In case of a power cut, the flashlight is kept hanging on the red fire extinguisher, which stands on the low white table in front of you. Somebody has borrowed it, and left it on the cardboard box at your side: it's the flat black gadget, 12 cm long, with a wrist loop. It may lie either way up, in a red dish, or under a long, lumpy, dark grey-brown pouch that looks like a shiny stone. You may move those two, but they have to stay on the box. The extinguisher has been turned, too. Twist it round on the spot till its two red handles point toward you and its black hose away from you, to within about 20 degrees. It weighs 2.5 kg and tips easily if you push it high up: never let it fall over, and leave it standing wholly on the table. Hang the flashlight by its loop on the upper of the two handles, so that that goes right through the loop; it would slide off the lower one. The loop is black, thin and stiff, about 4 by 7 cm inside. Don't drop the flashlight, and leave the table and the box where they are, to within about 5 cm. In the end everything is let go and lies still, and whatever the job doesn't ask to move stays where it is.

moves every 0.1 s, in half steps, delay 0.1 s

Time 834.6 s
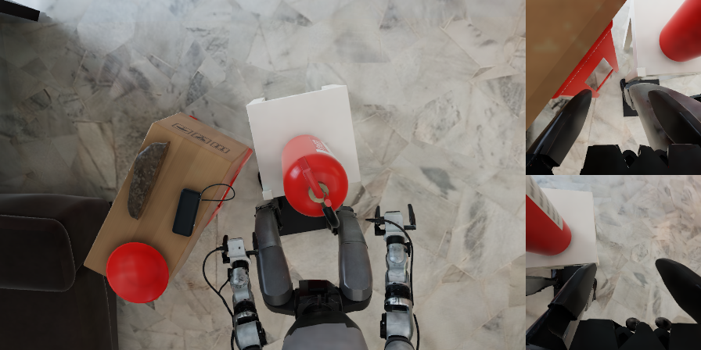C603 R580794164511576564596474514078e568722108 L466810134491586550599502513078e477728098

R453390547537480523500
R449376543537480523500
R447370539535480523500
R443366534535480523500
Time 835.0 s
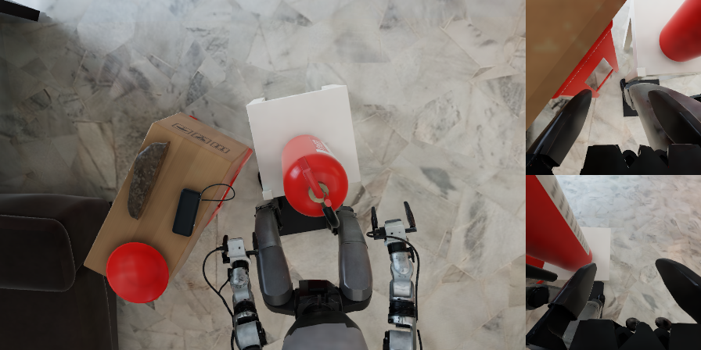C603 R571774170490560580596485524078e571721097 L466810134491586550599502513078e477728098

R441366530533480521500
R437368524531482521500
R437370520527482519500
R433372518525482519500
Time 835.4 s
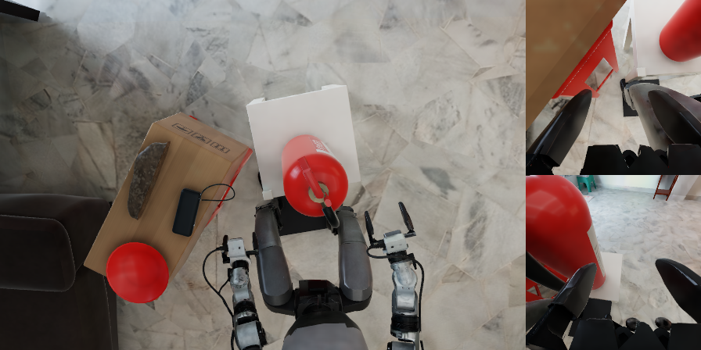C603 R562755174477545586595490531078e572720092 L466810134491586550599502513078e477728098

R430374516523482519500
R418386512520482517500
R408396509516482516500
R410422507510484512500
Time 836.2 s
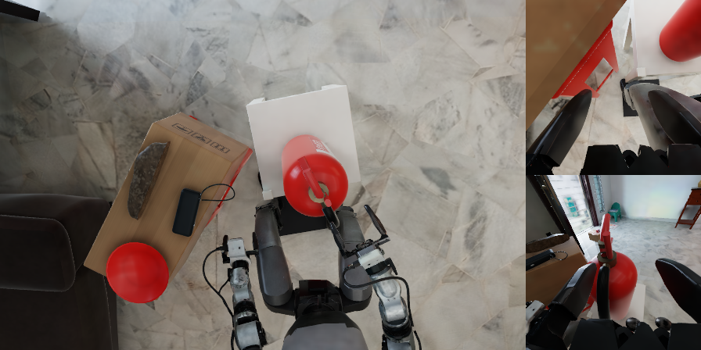C603 R533726179453526584587498549078e569722099 L466810134491586550599502513078e477728098

R460500503496494500500
R462504505496494498500
R470508505494496498500
R474506503
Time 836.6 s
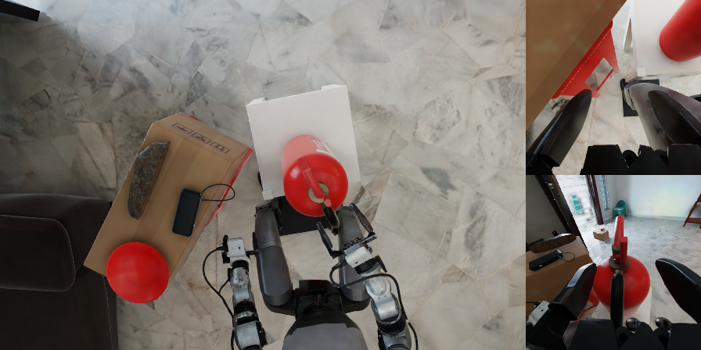C603 R527726180450528582585499552078e567723102 L466810134491586550599502513078e477728098

R480502501498498500500
R484502502498498500500
R484500504
R484500504498498500500
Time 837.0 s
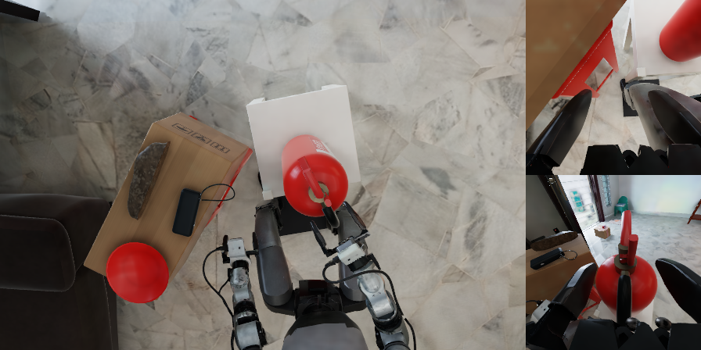C603 R523728180449531580584500554078e565723105 L466810134491586550599502513078e477728098

R484498504
R488498502
R494496502
R498494502
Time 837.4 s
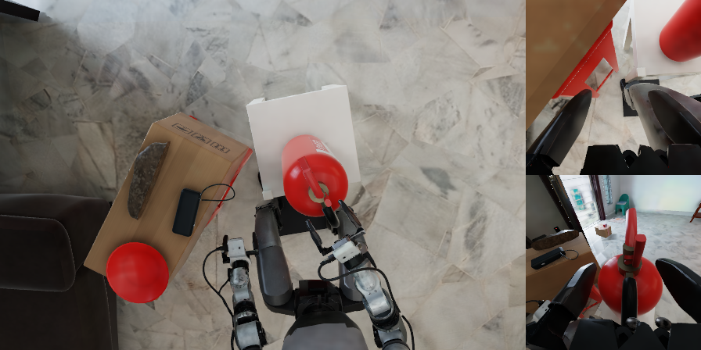C603 R521729181448532579584500554078e564724106 L466810134491586550599502513078e477728098

R498492502
R498494502
R500494502
R500494502
R500494500
R498496500
R498496500
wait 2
R504520498492492494500
R508540496486484490500
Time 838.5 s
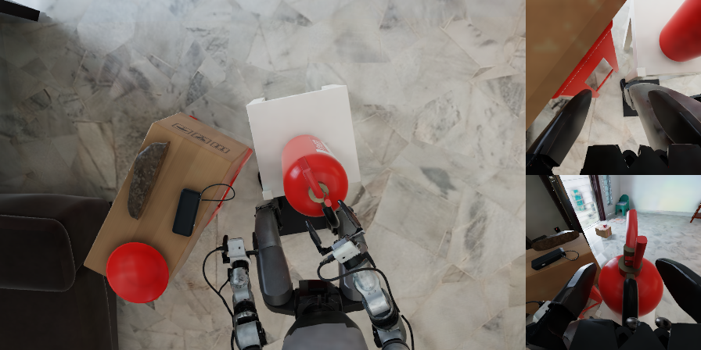C603 R521728181448532579584500555078e564724106 L466810134491586550599502513078e477728098

R508540496484486492500
R508540496488494496500
R504538498
R504538500
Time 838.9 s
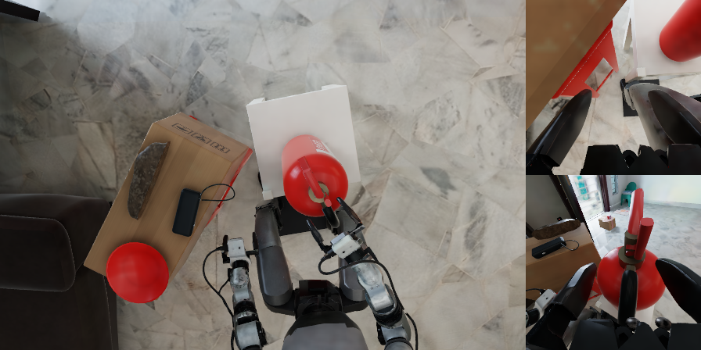C603 R522735180445539574580500560078e566723108 L466810134491586550599502513078e477728098

R502532500
R504526500
R502518498498500500482
R502510498498500500482
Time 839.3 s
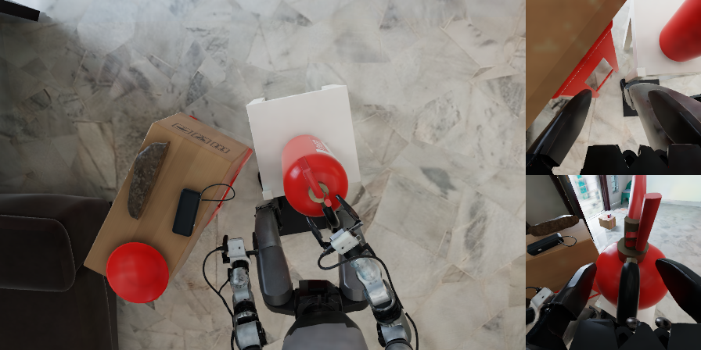C603 R521738180444539574580500560075e567723107 L466810134491586550599502513078e477728098

R506506500498500500472
R508508502498500498480
R514506504498500498476
R518506508498500498484
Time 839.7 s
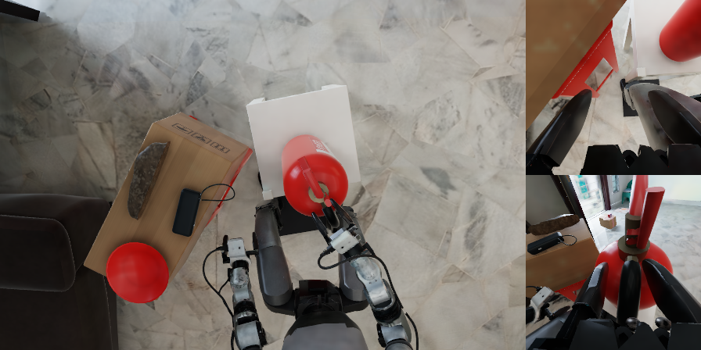C603 R522739180444539573579500561037e567723107 L466810134491586550599502513078e477728098

R520504511500500500492
R514504508
R514504506498504500471
R514504506498504498471
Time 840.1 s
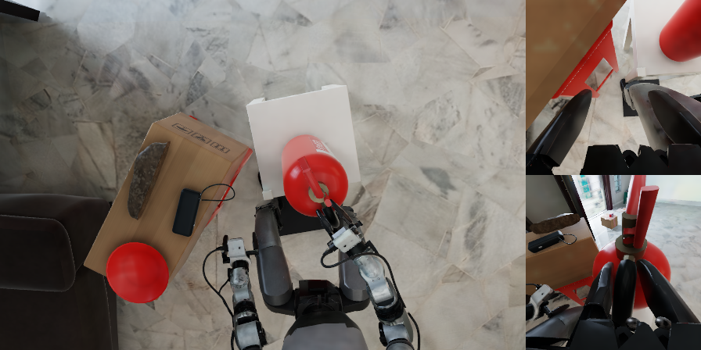C603 R523739181444539573579500561027e568723107 L466810134491586550599502513078e477728098

R508504502498502500474
R506504502498502500475
R508504502498502500475
R506504500
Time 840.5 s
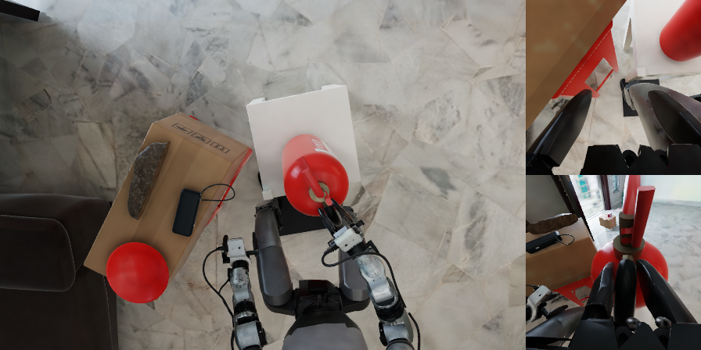C603 R523739181444539573579500561027e568723107 L466810134491586550599502513078e477728098

R506504500
R504502500
R504502500
hold
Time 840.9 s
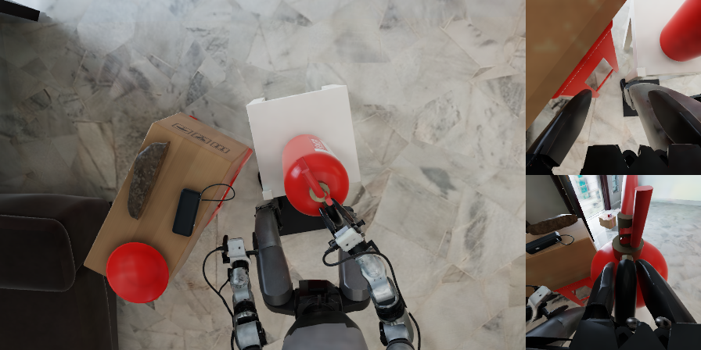C603 R524739182444539573579501561026e569722108 L466810134491586550599502513078e477728096

hold
R506502502500484498490 L498482516508510496500
R508502504500468498490 L497466532518518495500
R508502506500458500490 L501446548524526493500
R506502504498458502490 L507438552526528491500
R506502504498456504490 L511430548524530491500
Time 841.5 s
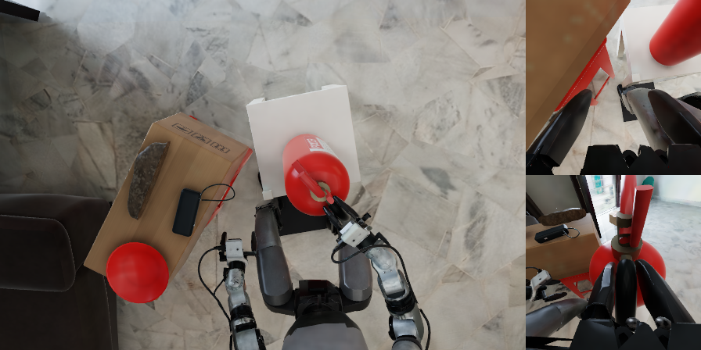C603 R526739183432540562567499574025e573720113 L466804138500581559600498503078e476728091

R504502502498456504490 L513426546524530489500
R504502504498456504490 L513420544522528491500
R504502502498458502490 L513418542522526491500
R502502500498470502490 L509438532516518492500
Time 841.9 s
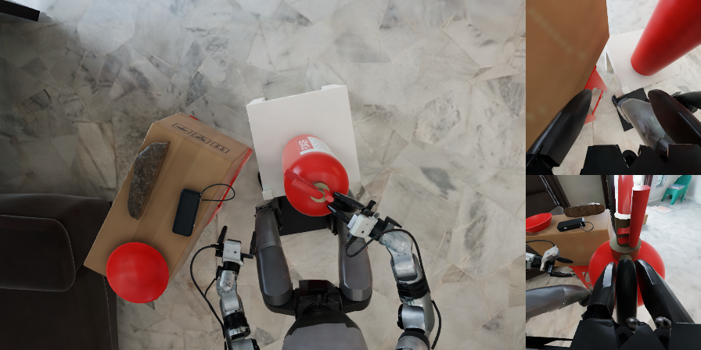C603 R527739184418540542546499589024e577716121 L468792145516572567598493484078e474727086

R500502498498470502490 L507438530514520492500
R500502500498466502490 L509430530514522492500
R502504500498468500490 L507436526514518494500
R502504498498472500490 L513432526514518492500
